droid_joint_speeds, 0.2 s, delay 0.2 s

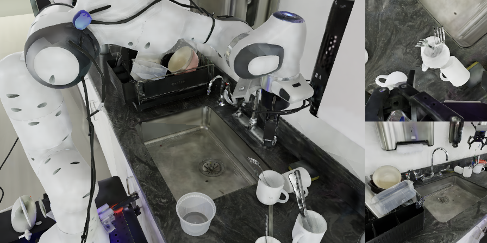R joints 13 -3 -24 -114 0 116 33, 555 -109 268, 8 1 -100, 72 69 6, 84. Camera 34 -601 809, 36 72 -59, 90 -44 1

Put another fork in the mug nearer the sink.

[-0.01, -0.01, 0.02, -0.01, -0.01, 0.01, 0.02, 0.00]
